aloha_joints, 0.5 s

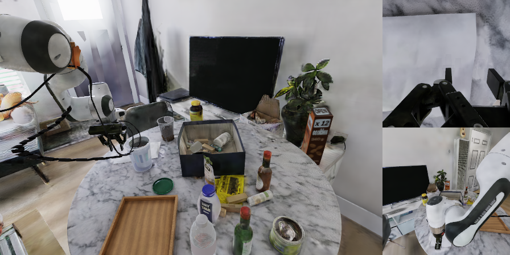R joints 26 49 13 -95 -18 144 6, 521 422 33, 0 0 -100, -69 73 0, 50. Camera 156 -426 575, 66 58 -48, 63 -77 -7
[0.458, 0.853, 0.232, -1.663, -0.321, 2.509, 0.101, 0.57]

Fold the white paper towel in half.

[0.468, 0.893, 0.230, -1.635, -0.334, 2.515, 0.085, 0.57]
